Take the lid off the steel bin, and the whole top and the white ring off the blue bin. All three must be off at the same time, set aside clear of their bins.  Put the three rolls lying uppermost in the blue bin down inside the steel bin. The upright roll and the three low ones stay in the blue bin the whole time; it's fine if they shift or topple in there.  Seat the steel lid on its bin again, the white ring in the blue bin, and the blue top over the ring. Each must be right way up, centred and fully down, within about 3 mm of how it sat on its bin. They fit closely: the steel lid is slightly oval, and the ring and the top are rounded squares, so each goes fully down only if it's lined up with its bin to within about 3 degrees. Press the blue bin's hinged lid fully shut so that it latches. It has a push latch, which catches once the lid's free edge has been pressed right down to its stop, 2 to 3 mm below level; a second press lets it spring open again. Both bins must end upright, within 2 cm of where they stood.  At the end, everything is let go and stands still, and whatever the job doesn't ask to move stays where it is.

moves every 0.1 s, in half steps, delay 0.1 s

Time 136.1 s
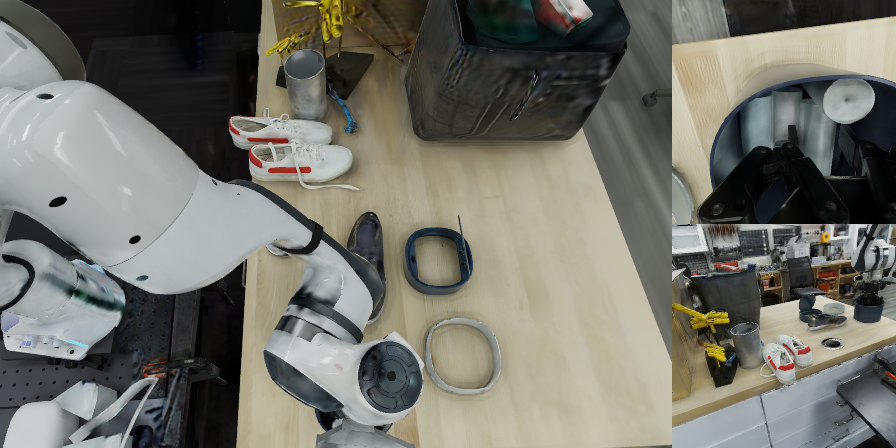C563 R502703266489599502401488508044e428560302

hold
hold
hold
hold
R498500500500500500460
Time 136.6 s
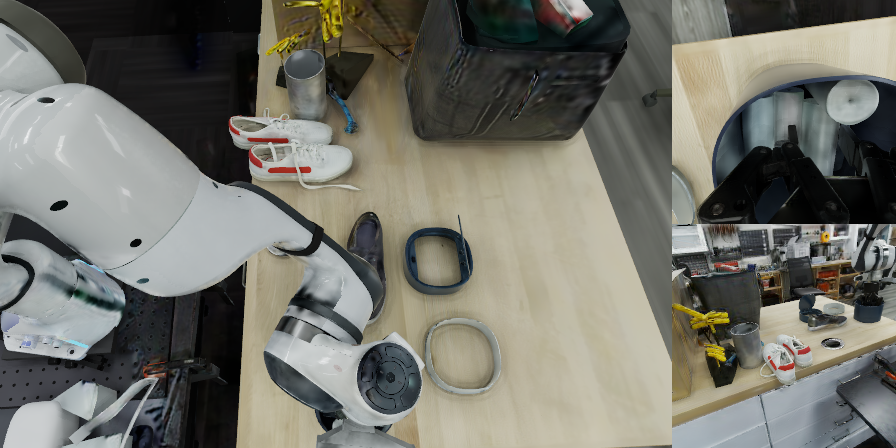C563 R502704266489599502401489508044e429561301

R498500500500500500460
R498500500500500500460
R496500501500500500466
R498500500500500500466
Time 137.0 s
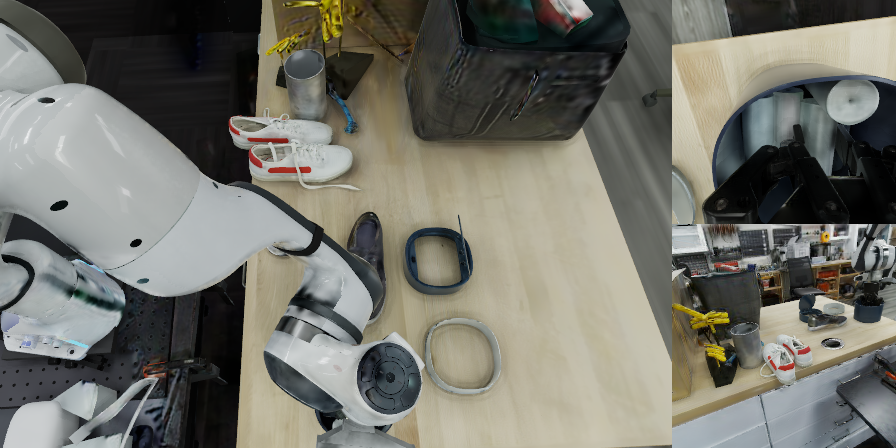C563 R502704266489599502401489509034e429561301

R498500500498500500466
hold
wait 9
R500486500
R500472500
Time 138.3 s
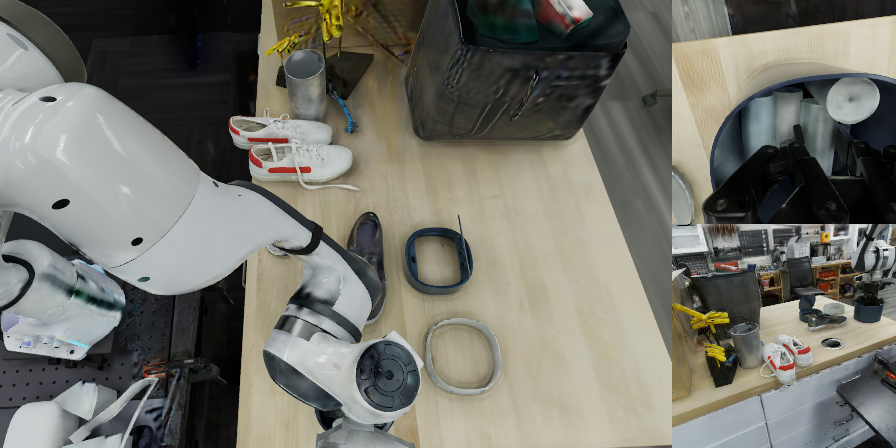C563 R502704266489599501401489508034e428560302

R502458500
R502444500
R500430498
R496420499
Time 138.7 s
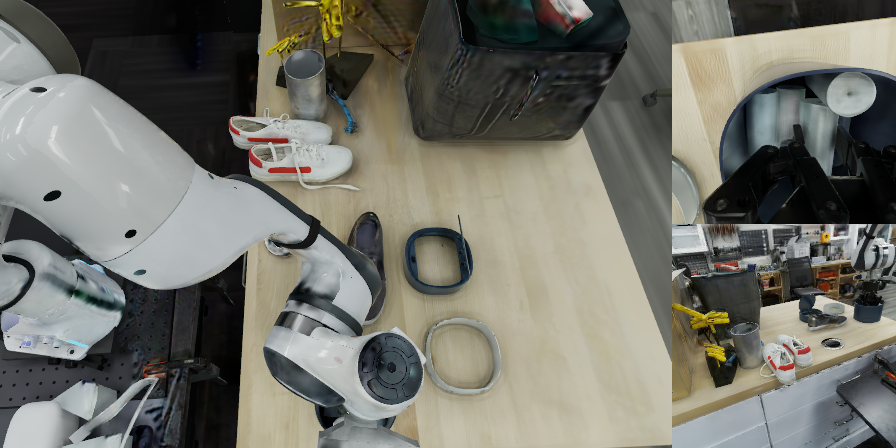C563 R503701266490600500401490508034e427559302

R494392499
R492370499
R488356504504500501490
R485350506
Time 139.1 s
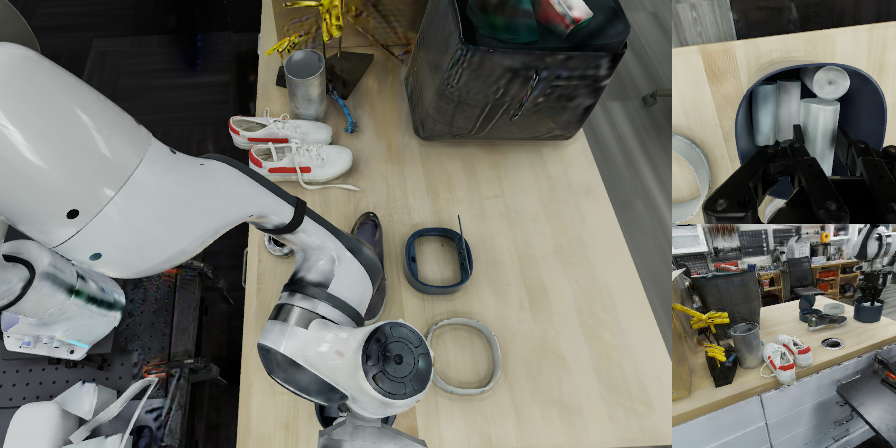C563 R504689266490600500401490508034e420554302

R462380528504496499490
R440410547502494498490
R405450581501488494490
R378474605503484492490
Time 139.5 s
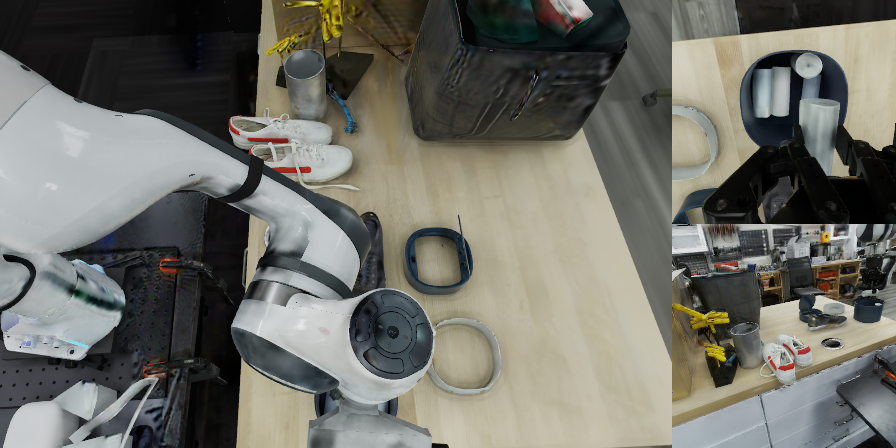C563 R501673270492600500400492505034e408548301

R367492616502482488490
R368502618504482485490
R390532595504486485490
R413560571502490488490
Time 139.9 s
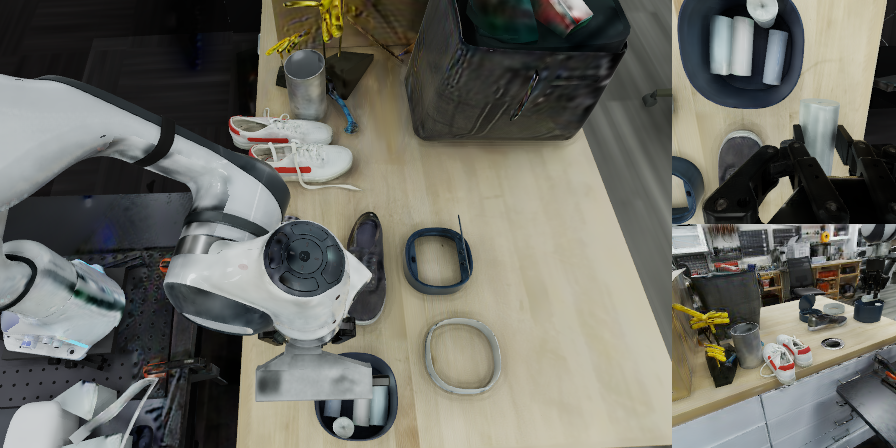C563 R484675286495600499400495496034e392543301

R447602536501496492490
R472634514
R492640501
R505638493
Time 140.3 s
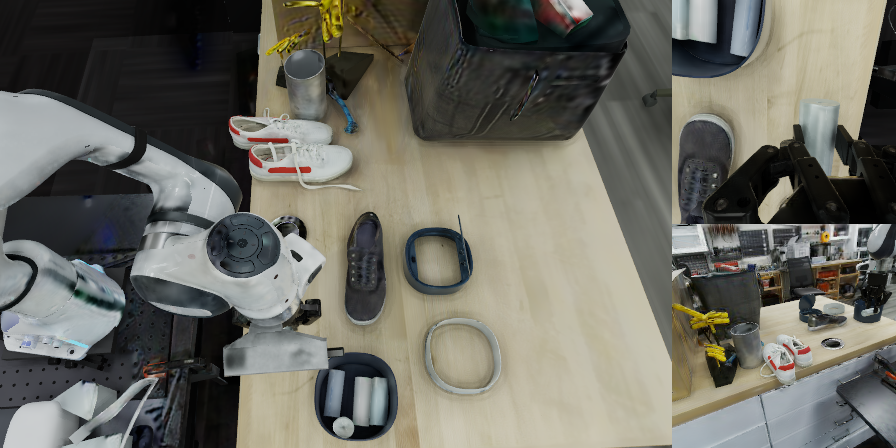C563 R475689294500600500400500493034e391543302

R513608490
R515578492
R519552491
R523534493
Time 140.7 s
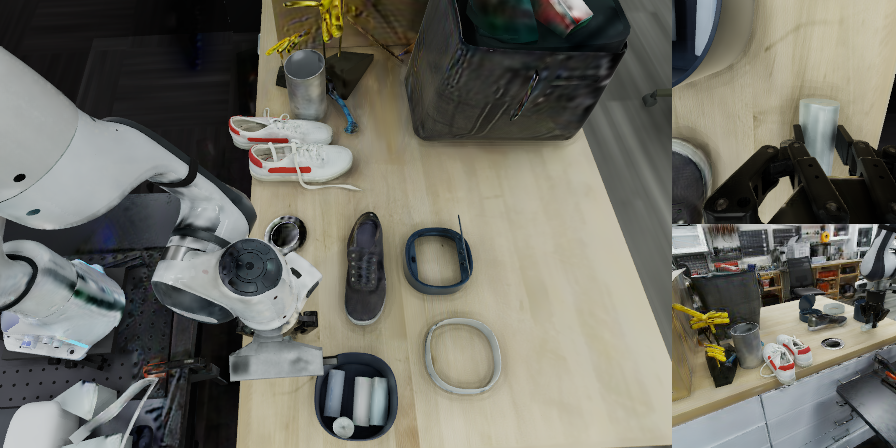C563 R473705294499600499400499493034e407547306

R523520491
R521510489
R519504489
R517502490
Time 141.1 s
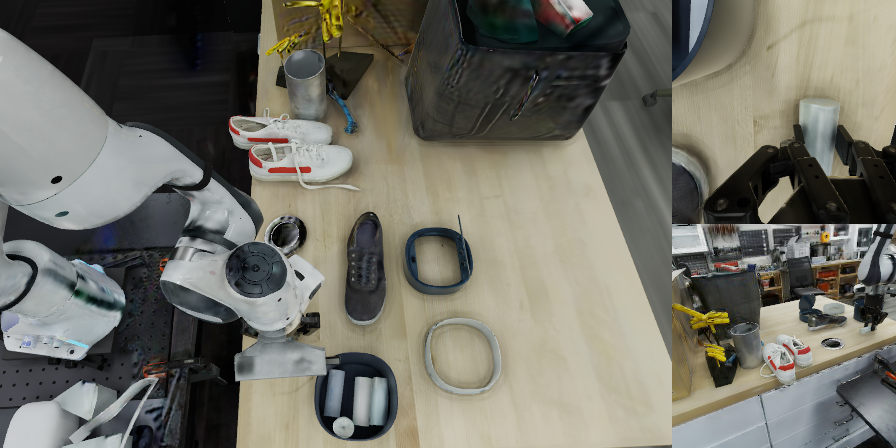C563 R473708294499600499400499493034e411549307

R517502491
R517502491
R513502492
R509504495
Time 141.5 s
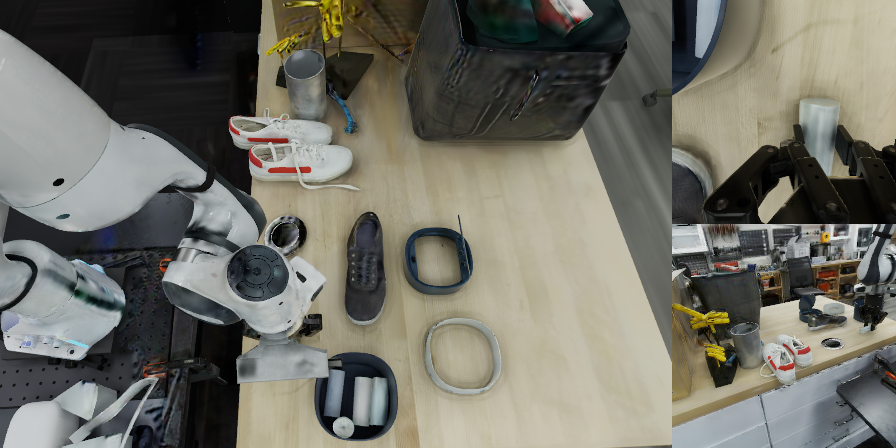C563 R475708294500600500400500493034e412549307

R504502497
hold
R496502501
R496502503
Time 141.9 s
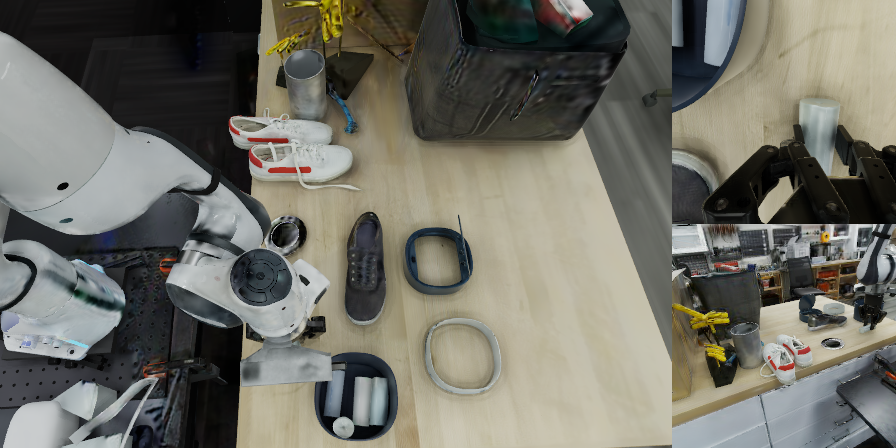C563 R476708293500600500400500493034e412550306

R496502503
R496502503
R496502503
R496502503
R496502503
R496502503
R496502501500500500540
R496502501500500500540
R496502501500500500540
R498498500500500500536
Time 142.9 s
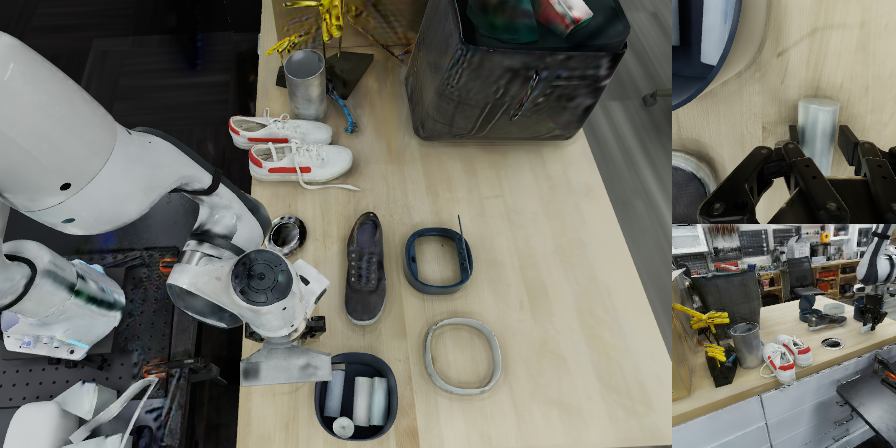C563 R475709293499600500400499493047e413550307

R502494500500500498527
R504492499502500498519
R504492499502500498510
R504492499
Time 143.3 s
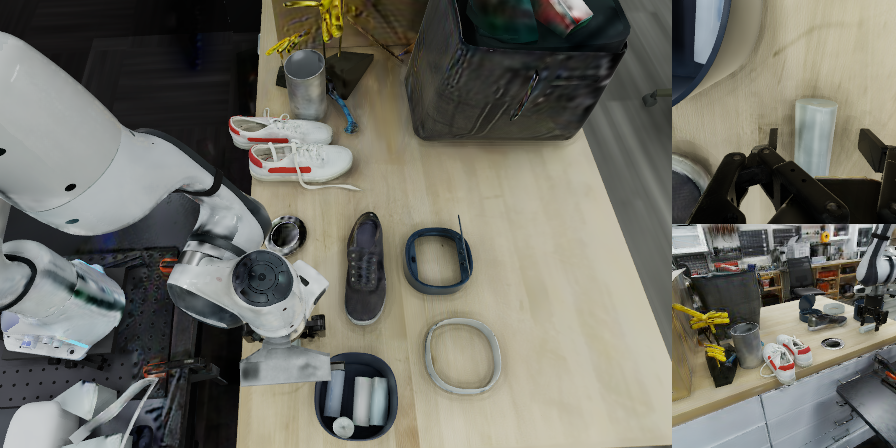C563 R475709293499600500400499493078e413550307

R504492499
R502492500
R500494502
R498494502
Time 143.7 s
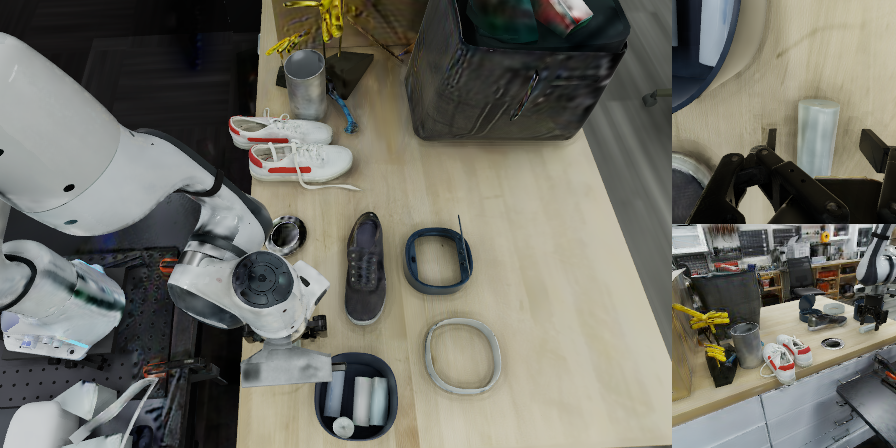C563 R476709293499600500400499493079e413550306

R496496503
R496498501
R494500501
R492494503492500499500
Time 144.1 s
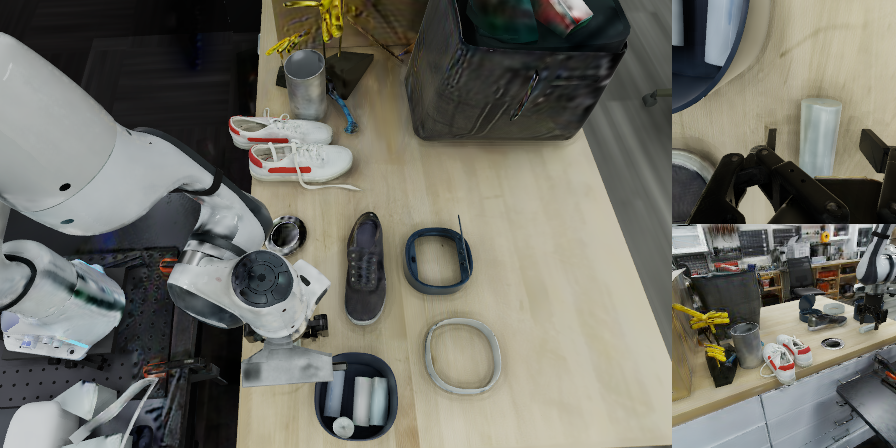C563 R476708293500600501400500493079e412550306

R493488507484500500500
R495476511471500498500
R497468519461502498500
R497468523457502496500
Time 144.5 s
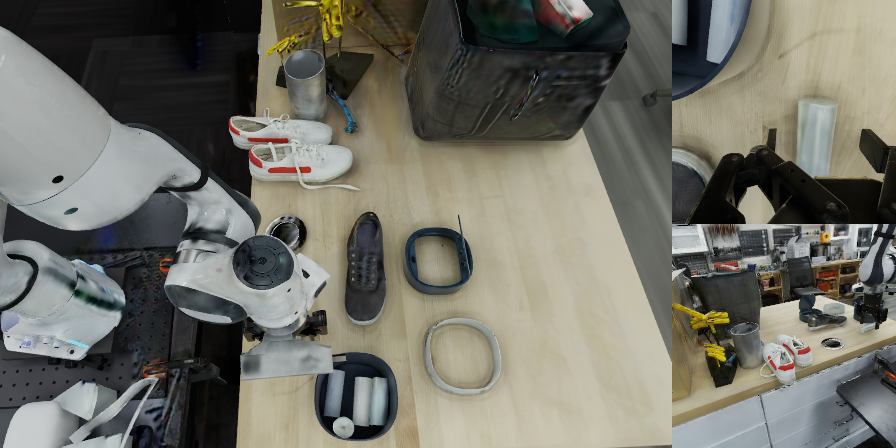C563 R476706293499600492400499491079e411549308

R496470525457504494500
R499478518455504494500
R502484512454504492500
R509490507452504493500
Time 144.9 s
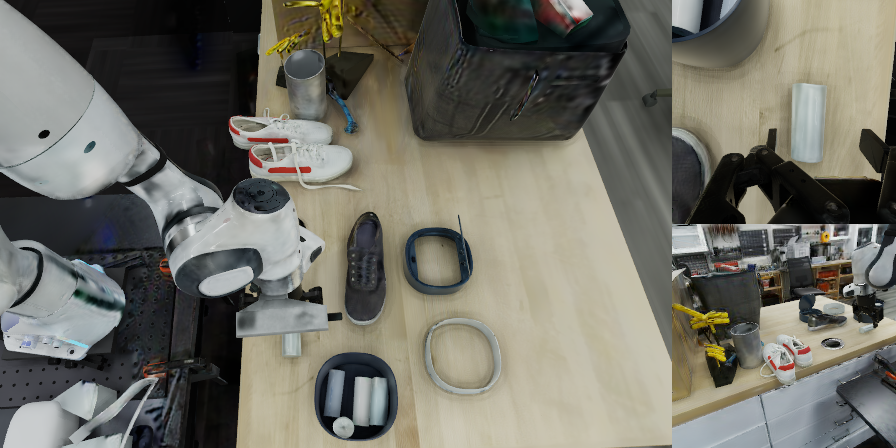C563 R474703297500596471400497491079e407547314

R516492502450502491500
R520496501450502491500
R524500499448500491500
R528504498446500490500
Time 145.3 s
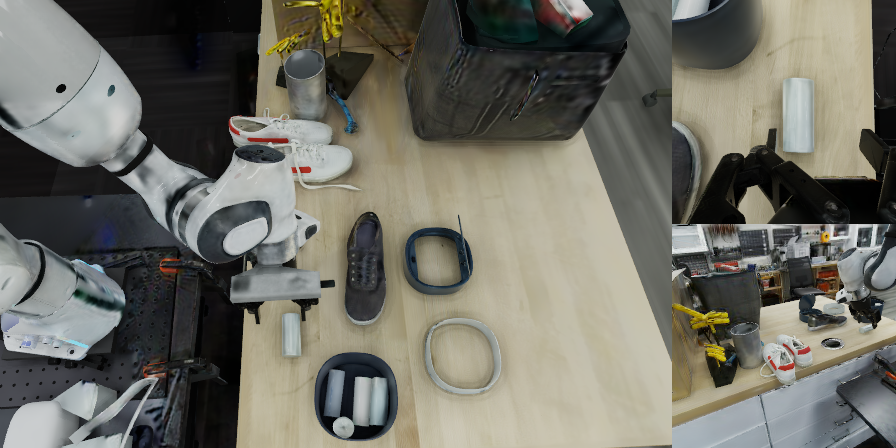C563 R472701299500588452400496493079e406548320

R531508502444498490500
R531514506442498488500
R532518512440496489500
R532524512440496489500
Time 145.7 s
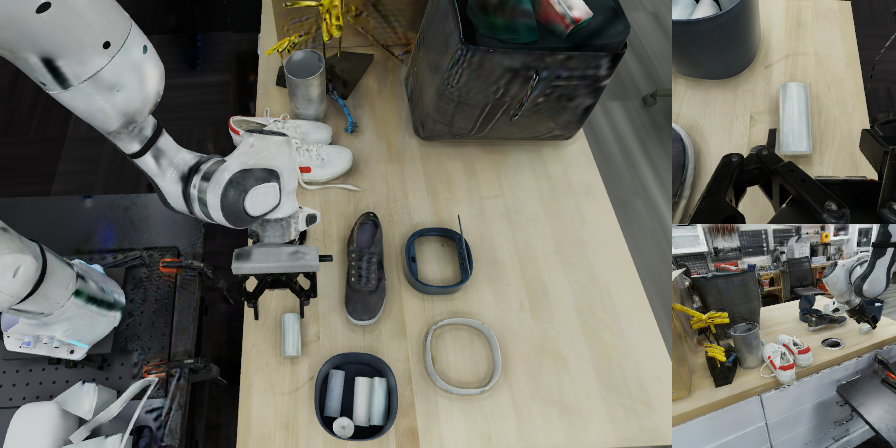C563 R471701300500574433400495494079e409553332

R532530514442496488500
R532536510450496489500
R533540505458496488500
R532532499470498488500
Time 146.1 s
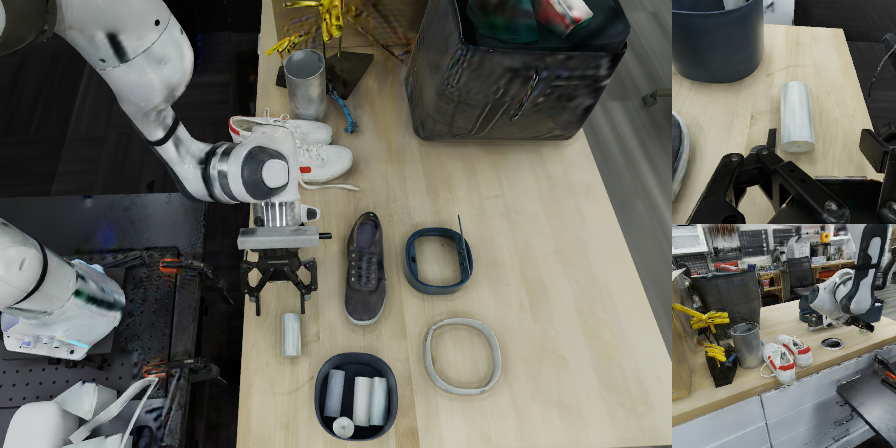C563 R471704302502556417400494494079e413562347

R530520500480498489500
R528510500488498490500
R525502502493498491500
R521500505495498491500
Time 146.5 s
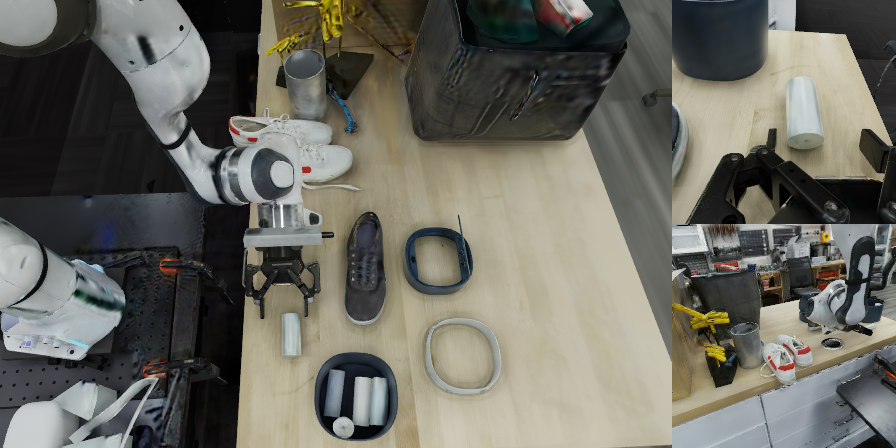C563 R473708301503550413400495493079e415569354

R519500505495500491500
R517500504495498491500
R512502500495498495500
R508500499
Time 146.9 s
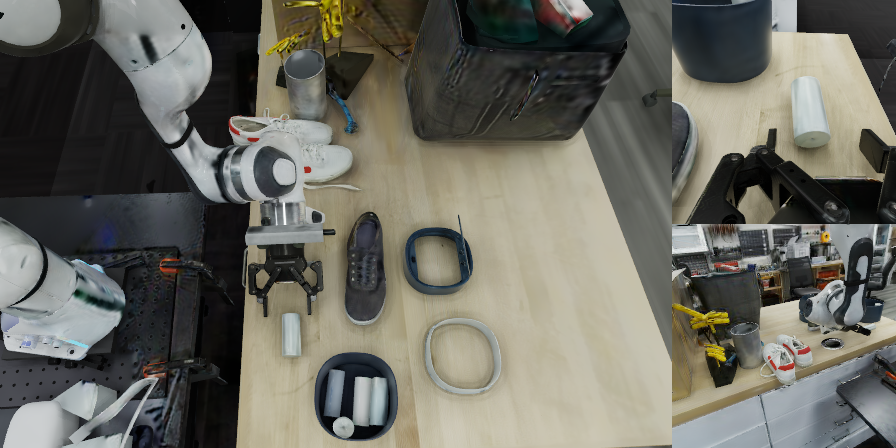C563 R474708302504549413400498494079e415570354

R505498495
R505498495
R504496497
hold
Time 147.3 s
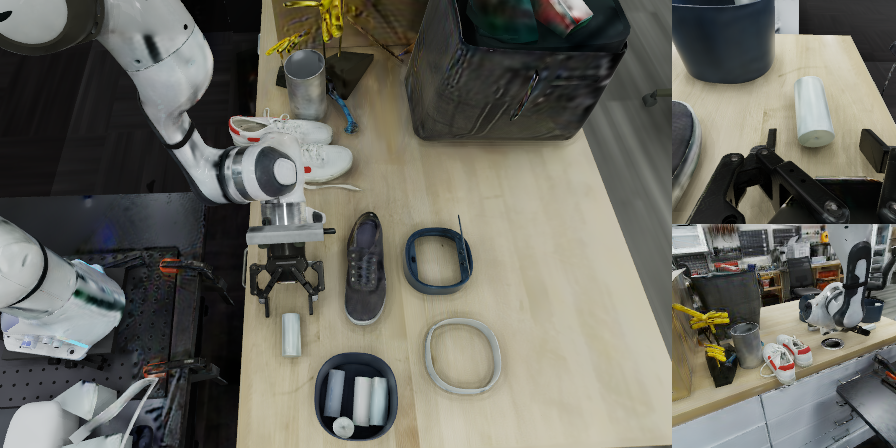C563 R475708302505547412400499493079e415571356

hold
hold
hold
R498500500500500500460
R498500500500500500460
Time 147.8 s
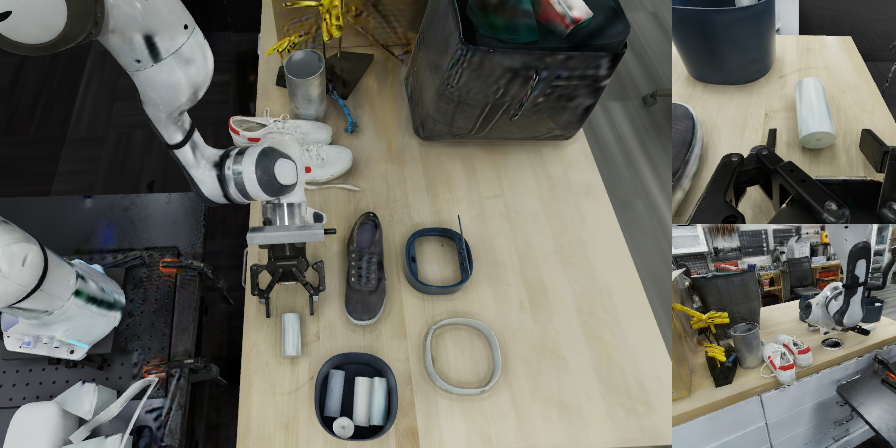C563 R475708302505547412400499494077e415571356

R498500500500500500460
R498500500500500500460
R498500500500500500460
R498500500500500500460
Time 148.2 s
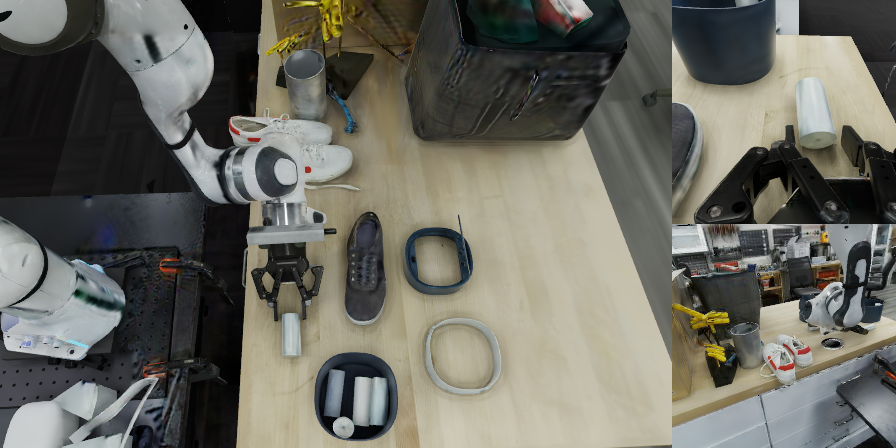C563 R475708302505547412400499493044e415571356

R498500500500500500461
R498500500500500500467
R498500500500500500467
R498500500500500500467
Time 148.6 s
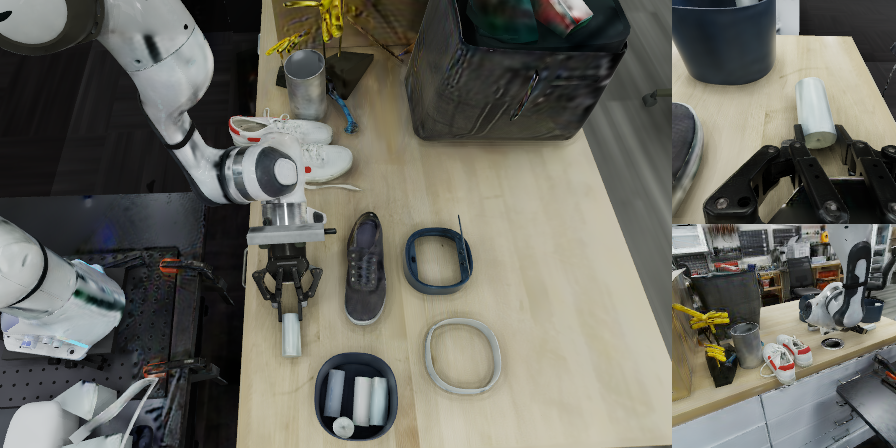C563 R475708302505547412400499493033e415571356

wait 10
R498488502
R498476502
R499454510510496501490
R498436516520492501490
R496400529535488505490
R494370539548484507490
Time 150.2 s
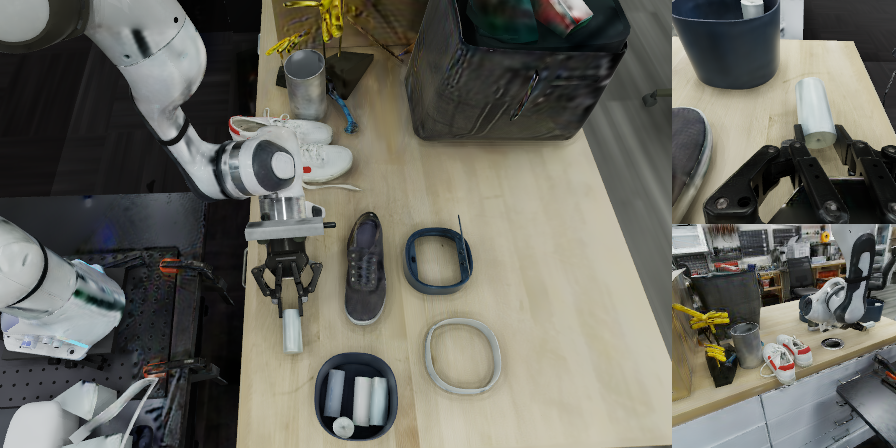C563 R476703303508549413400500491033e412566351

R490358568558480512490
R483358593565476515490
R478368616563472517490
R478380628561470517490
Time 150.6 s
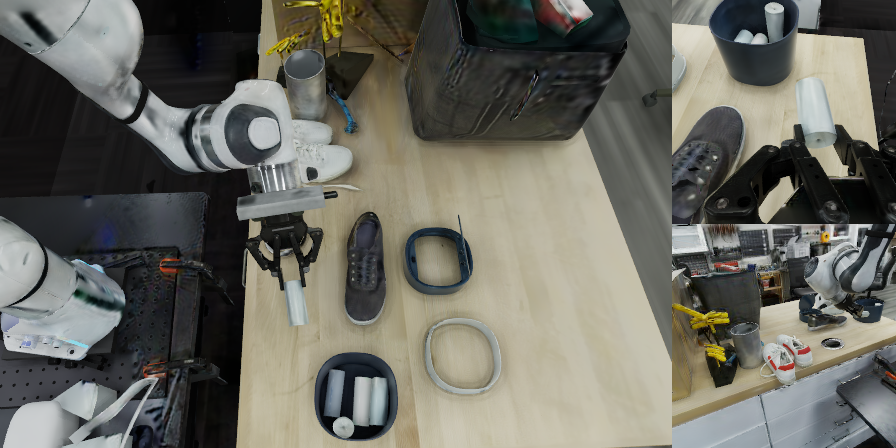C563 R478684314514568428402500481033e400548328

R477392637557468520490
R478400643556468522490
R483406646552470523490
R489408649550470523490
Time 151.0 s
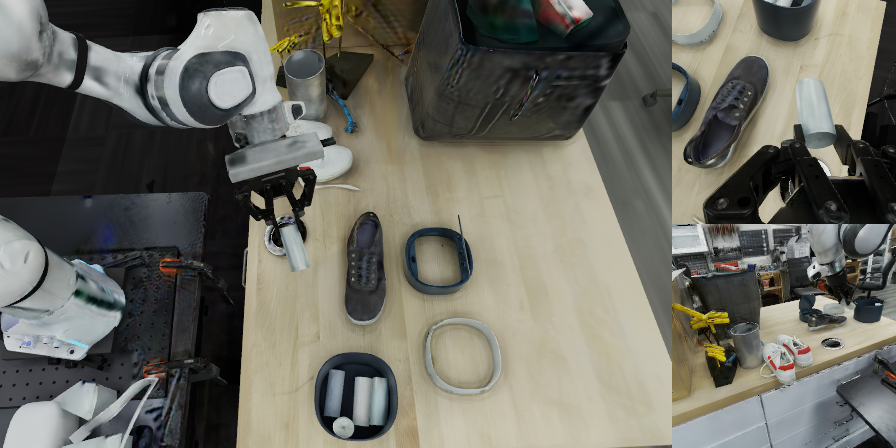C563 R477668334517586452406501467033e388542306

R496418656546472524490
R501426663542472524490
R506442669538474523490
R509456674533476521490
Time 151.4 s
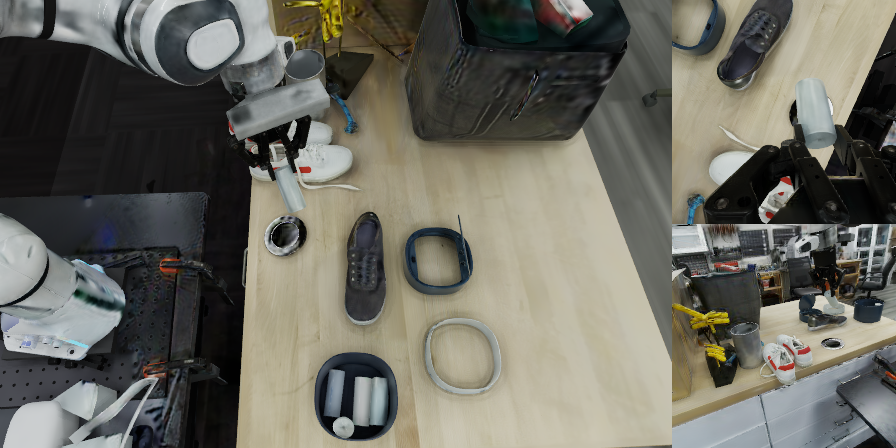C563 R475656356513596477410501456033e385542300

R516474678527478520490
R522490681525480519490
R527504684520482515490
R531510687520484513490
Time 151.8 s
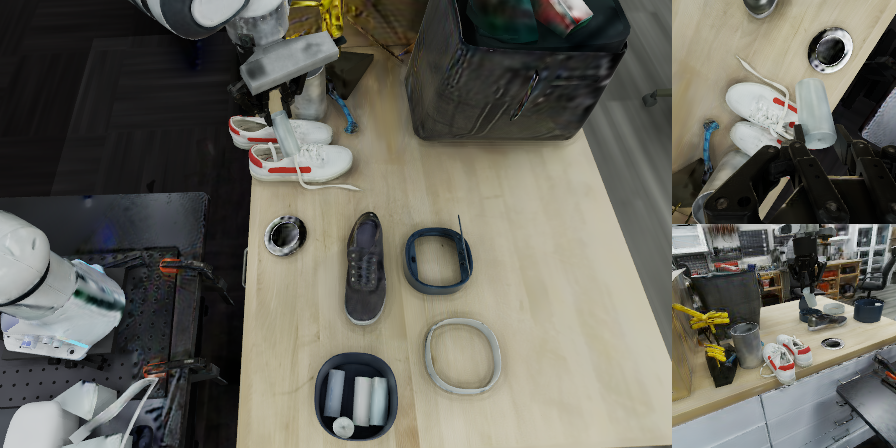C563 R473650380503600495415500448033e388542308

R536514691520484513490
R538514693520484513490
R538514691520484513490
R538514691520484513490
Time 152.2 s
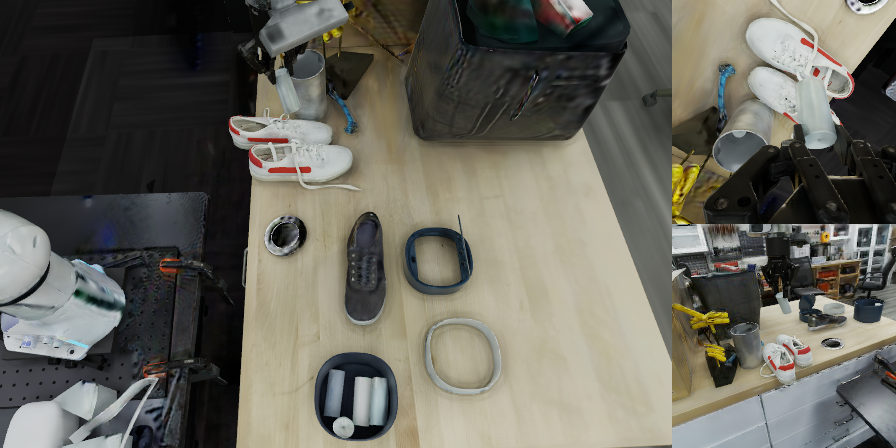C563 R472650406496600506418500443033e392545325

R538514678518484514490
R539516668518484514490
R538516636516488512490
R538514610513490508490
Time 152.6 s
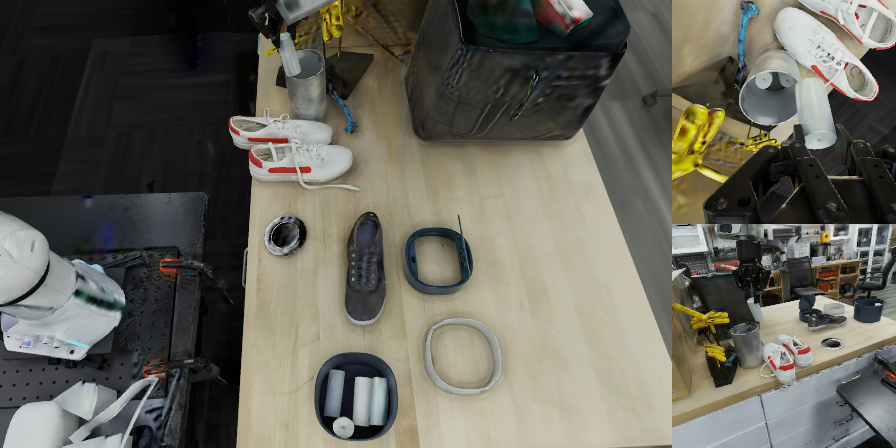C563 R472650430488598514421499438033e397551340

R535512572509492505490
R531508546507494503490
R527506530507494503490
R522506523506494501490
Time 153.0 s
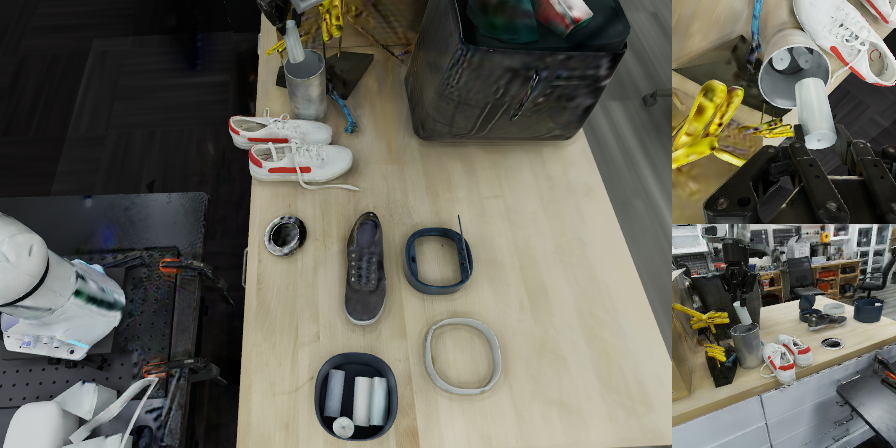C563 R474651439485598516422499437033e400556347

R521506521506496501490
R519508521506496501490
R517510518
R512508512
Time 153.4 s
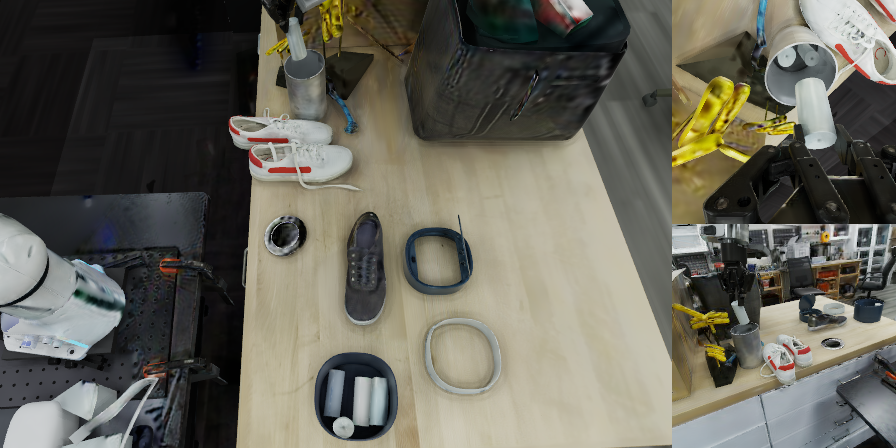C563 R476651440485597518423500436033e402557348

R507506507
hold
hold
R498496498
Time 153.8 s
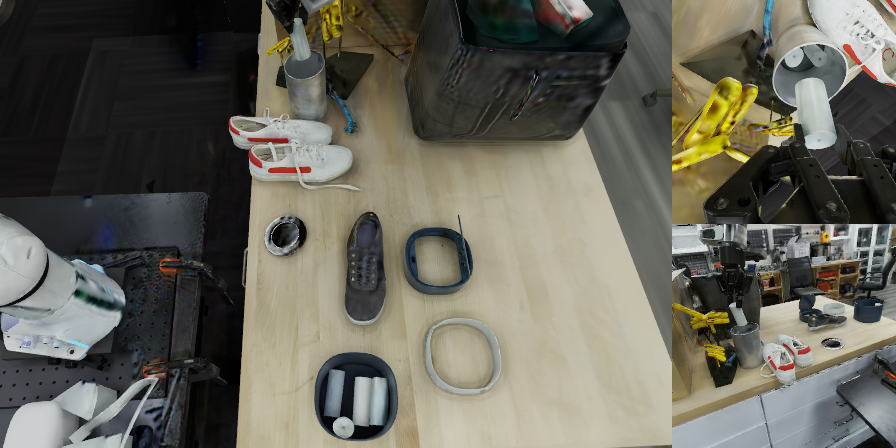C563 R477652442484597519424500435033e403559350

R497496496
R497498496
R497498496
R497498496
R497498496
R497498496
R497498496
R497498496
R495498497
R495498497
R495498497
R497498496
R497500496
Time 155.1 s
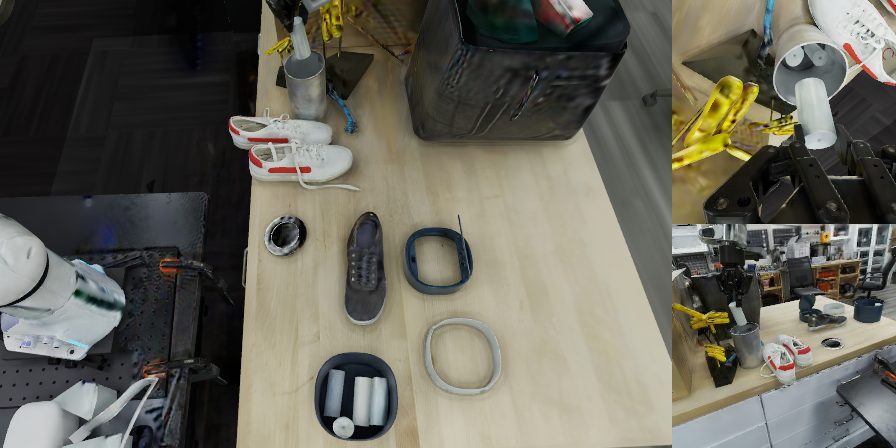C563 R477652442484597519424500435033e403559349

hold
hold
hold
hold
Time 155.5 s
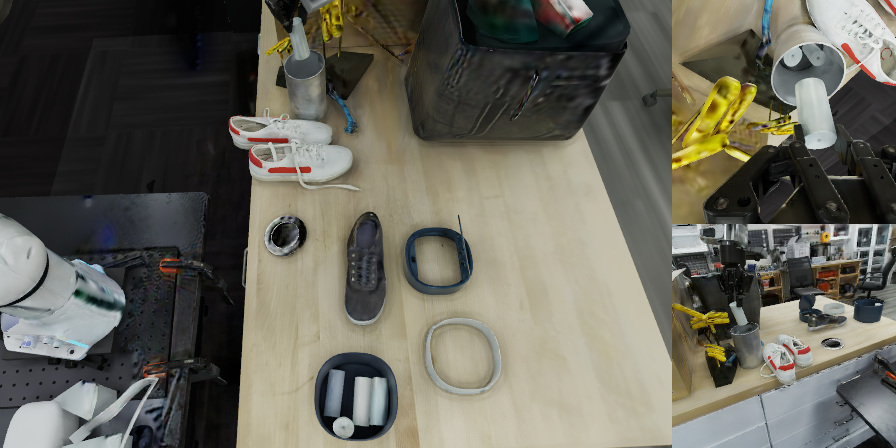C563 R477652441484597519424500435033e403559349

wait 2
R502516498505496503490
R503532495509490507490
R507556493516484514490
R513572492521478517490
R516582496521478517490
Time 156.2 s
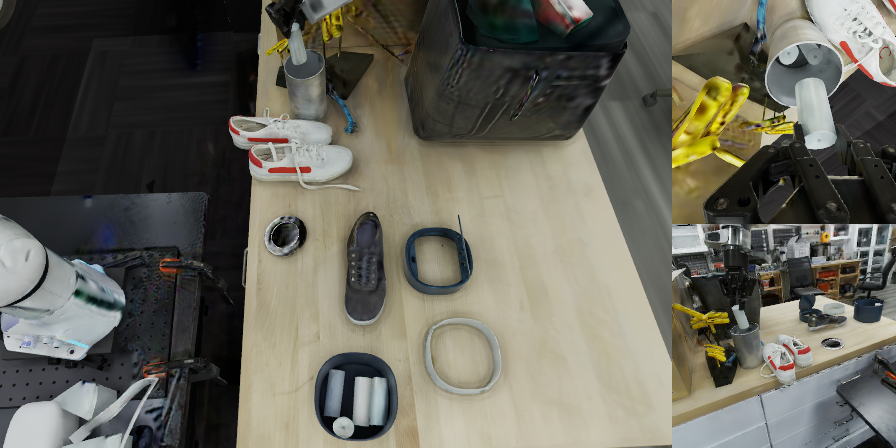C563 R476655440479595522427499432033e404559349

R512588502521478517490
R506584511519478517490
R501580518516478516490
R503566520512484512490
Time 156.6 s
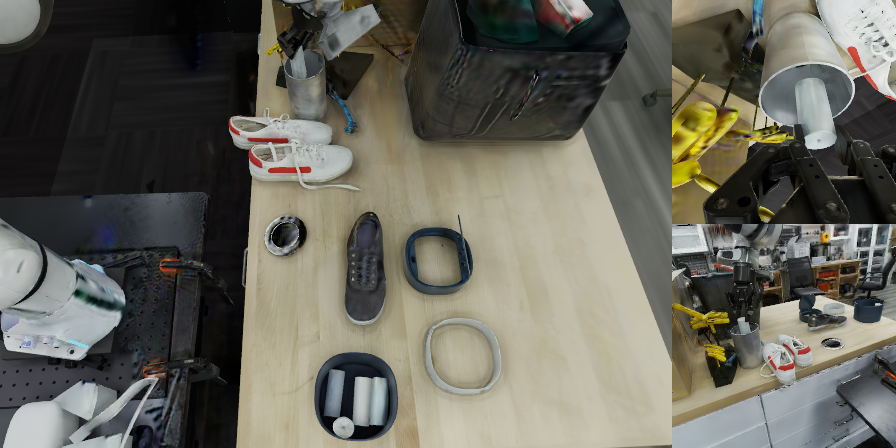C563 R476667438468590528434499425033e410563350

R509554519509488509490
R513546518507492505490
R512542516505494503490
R514542516
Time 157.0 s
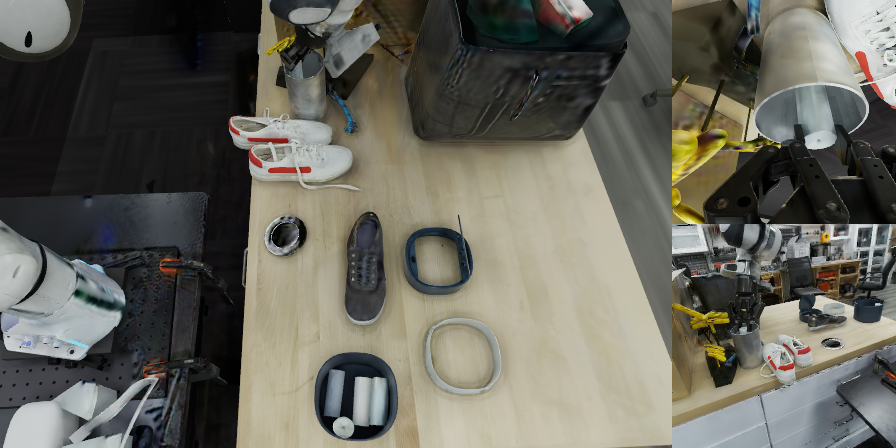C563 R475674439463588529437499422033e414566351

R512546512
R512546510
R513546508
R513546506
